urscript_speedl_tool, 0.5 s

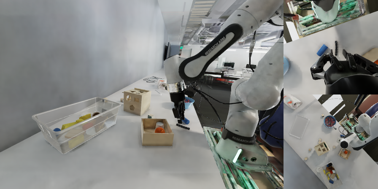R 241 313 596, 28 96 -10, -54 6 -84, 47. Camera 358, 2 29 96, 100 -6 0

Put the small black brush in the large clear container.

speedl(in_tool([0.001, 0.000, 0.030, 0.00, 0.00, 0.00]), a=5)
rq_move(116)
